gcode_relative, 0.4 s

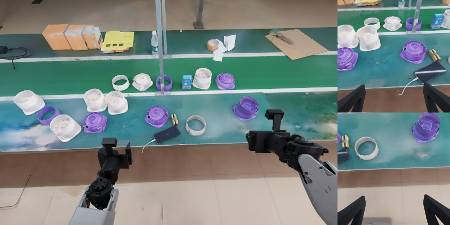R 442 -261 389, 65 0 -76, 0 -100 0, 71. L 440 261 312, 91 0 -42, 0 -100 0, 71. Base. Head 0 55. Camera 162 61 937, 58 1 -82, 0 -100 0

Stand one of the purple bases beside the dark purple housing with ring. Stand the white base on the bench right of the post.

T1 G91 G1 X-0.6 Y0.2 Z-1.0 A-0.1 B0.1 C0.0 S72.2
T2 G91 G1 X-0.5 Y0.0 Z-0.7 A0.0 B0.1 C0.0 S72.4
M100 (base) 10.1 0.0 0.1
